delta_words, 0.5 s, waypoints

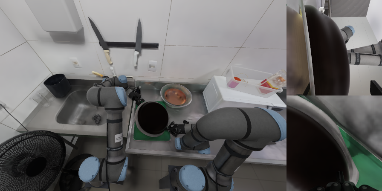R 202 883 384, -76 61 24, 25 62 -75, 0. L 11 780 569, 72 0 -69, 0 -100 0, 88. Camera 938, 0 76 65, 100 0 0

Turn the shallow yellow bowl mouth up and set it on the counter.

R open 1 L right 2 up 1 near 1 tipaway 0
